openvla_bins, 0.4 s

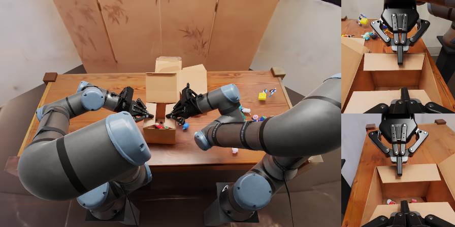R -8 13 959, -79 29 53, 7 -83 56, 1. L -90 13 959, 84 34 43, -5 83 -55, 0. Camera 983, 0 -53 -85

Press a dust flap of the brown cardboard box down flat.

129 127 128 129 128 128 1 122 118 124 128 128 128 0
